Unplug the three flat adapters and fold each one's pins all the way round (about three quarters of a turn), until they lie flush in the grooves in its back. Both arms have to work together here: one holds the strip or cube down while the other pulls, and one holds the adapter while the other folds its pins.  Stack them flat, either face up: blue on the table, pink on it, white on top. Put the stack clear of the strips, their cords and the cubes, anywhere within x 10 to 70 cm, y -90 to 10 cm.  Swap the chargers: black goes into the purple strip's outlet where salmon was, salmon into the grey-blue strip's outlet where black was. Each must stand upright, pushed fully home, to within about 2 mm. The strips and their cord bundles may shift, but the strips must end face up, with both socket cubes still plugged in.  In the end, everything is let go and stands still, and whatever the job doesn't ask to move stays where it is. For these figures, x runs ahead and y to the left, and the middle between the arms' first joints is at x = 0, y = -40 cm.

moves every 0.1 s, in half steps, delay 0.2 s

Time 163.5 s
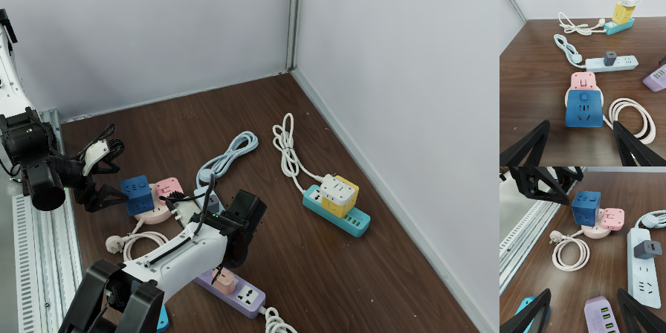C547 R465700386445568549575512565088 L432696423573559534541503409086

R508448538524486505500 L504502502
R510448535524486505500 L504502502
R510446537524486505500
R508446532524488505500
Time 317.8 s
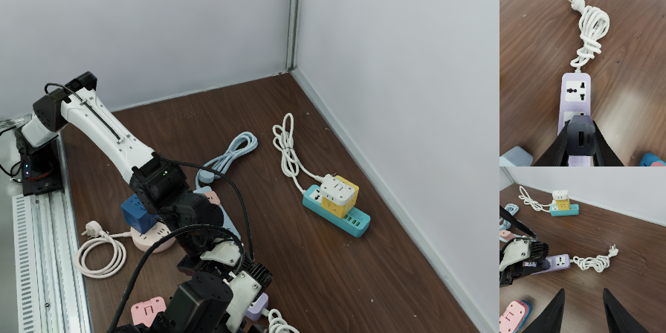C547 R505677338550567555572502431051 L494710370552579468447501415027

L487532511504500506490
L481544513508500507490
L475558518511500511490
L475558518511500511490
L475556518509500511490
L475556518511500511490
L475556518511500511490
L475554518511500511490
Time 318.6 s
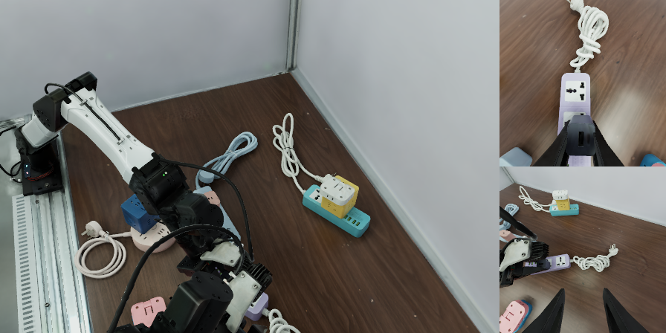C547 R505677338550567555572502431051 L494710370553579468447501415027

L475554518511500511490
L469564522515500519490
L464576526520500525490
L462578528522500529490
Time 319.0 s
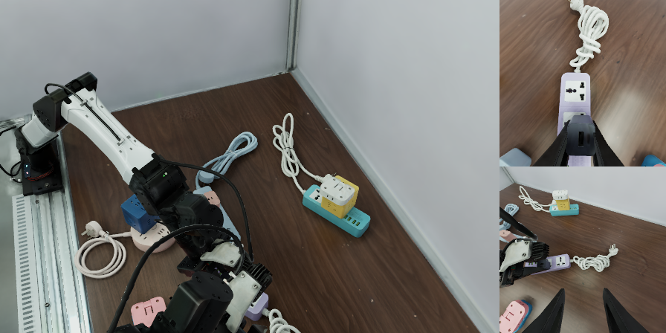C547 R505677338550567555572502431051 L494711370552579468447501415027

L458584531524500531490
L458586533522500529490
L454588535517500521490
L452590535513500513490
